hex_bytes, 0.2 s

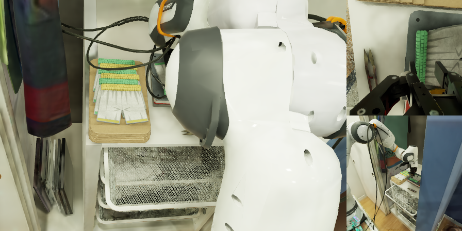R 194 779 667, -1 100 3, -17 -3 98, 33. Camera 885, 17 81 57, 98 -20 0

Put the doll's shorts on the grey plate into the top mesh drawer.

7FB7FC7FF800800800A18
